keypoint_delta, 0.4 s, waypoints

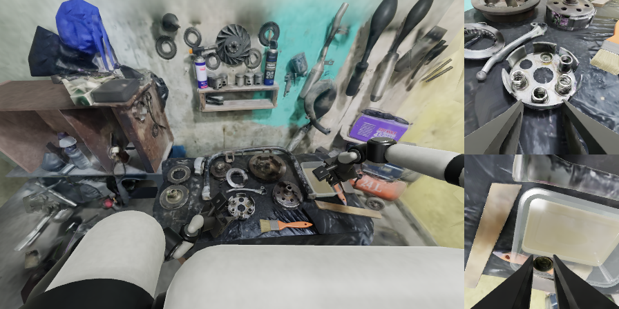R 394 573 422, 0 100 0, -33 0 94, 23. L -11 617 309, 70 51 50, 58 0 -82, 46. Base. Camera 634, 0 70 71, 100 0 0

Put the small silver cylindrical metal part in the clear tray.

R500518504498500504502500494 L500500500496500505503500495 B500500500
